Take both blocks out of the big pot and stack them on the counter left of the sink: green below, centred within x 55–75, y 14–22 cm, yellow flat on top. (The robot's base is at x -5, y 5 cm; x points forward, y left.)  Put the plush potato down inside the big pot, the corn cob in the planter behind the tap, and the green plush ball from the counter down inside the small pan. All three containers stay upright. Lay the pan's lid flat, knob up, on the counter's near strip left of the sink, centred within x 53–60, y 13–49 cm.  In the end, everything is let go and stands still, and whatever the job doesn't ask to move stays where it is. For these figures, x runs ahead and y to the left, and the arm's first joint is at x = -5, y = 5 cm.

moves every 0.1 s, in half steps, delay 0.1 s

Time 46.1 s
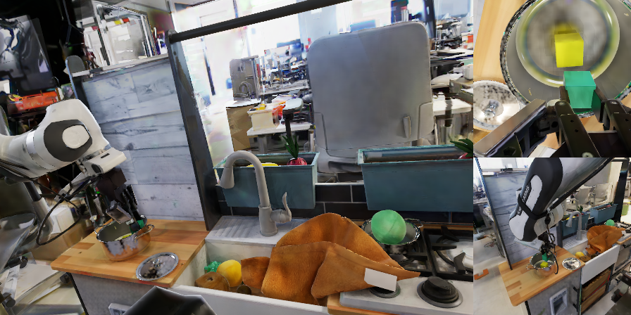C517 R419586429521598504493498600029e383465325

R577402454493476500490
R617454445491464499490
R643498447493456500490
R627546452496456499490
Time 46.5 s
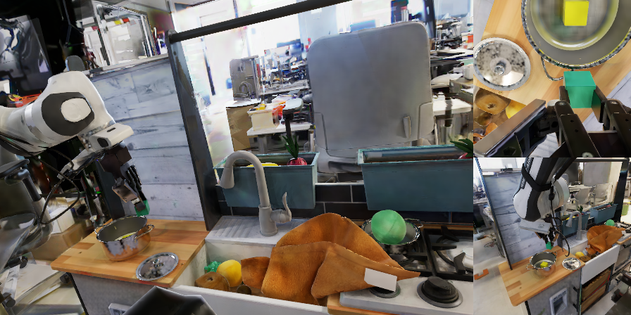C517 R430574426521598505483499598029e385454324

R598576462497456500490
R557572474498464499490
R532560486500470497490
R512534496500480497490
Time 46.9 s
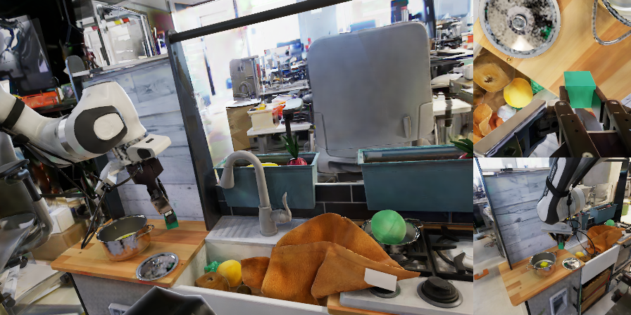C517 R446584420518598507466500594029e395455325

R503512502501486496490
R503498507501490496490
R505492506500492497490
R507492505500492497490
